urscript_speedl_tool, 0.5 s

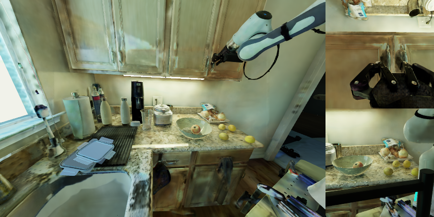R 428 -128 839, -9 50 86, -99 0 -11, 43. Camera 473, 2 33 95, 100 -5 0

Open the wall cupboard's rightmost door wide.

speedl(in_tool([-0.015, 0.000, 0.026, 0.00, 0.00, 0.00]), a=5)
rq_move(139)
